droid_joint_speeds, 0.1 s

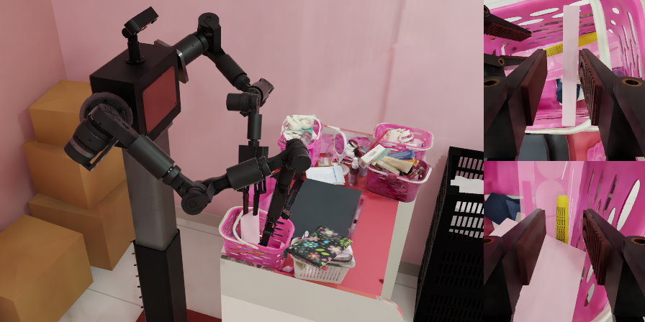R joints -37 80 89 -65 21 125 16, 493 -232 118, -19 -16 -97, 18 -98 12, 32. L joints 10 102 -42 -62 -52 76 14, 426 -185 191, 13 -49 -86, -97 10 -20, 27. Camera 869 -1471 1321, -29 77 -56, 94 35 0

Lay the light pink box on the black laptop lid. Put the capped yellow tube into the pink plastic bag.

[-0.17, 0.02, -0.02, -0.07, 0.01, -0.13, 0.02, 0.63, -0.07, -0.05, 0.41, 0.15, -0.28, -0.36, -0.04, 0.67]
